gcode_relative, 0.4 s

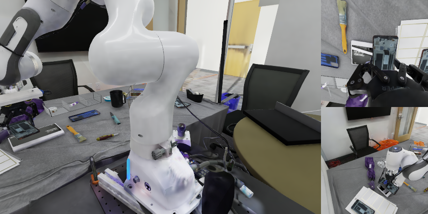R 533 298 74, 2 1 -100, -29 96 0, 76. Camera -315 224 433, 72 -58 -38, -63 -78 0

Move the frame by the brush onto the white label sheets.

G91 G1 X7.6 Y105.3 Z-2.7 A0.2 B-0.2 C6.4 S56.4
